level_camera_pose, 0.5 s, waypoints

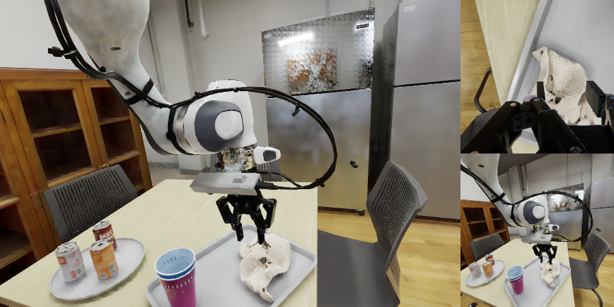R 10 324 478, 5 100 -5, -89 7 45, 48. Camera 490, -3 25 97, 99 11 0
R503581369505600495411507545048

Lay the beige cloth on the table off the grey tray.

R509587370500600500404500529048
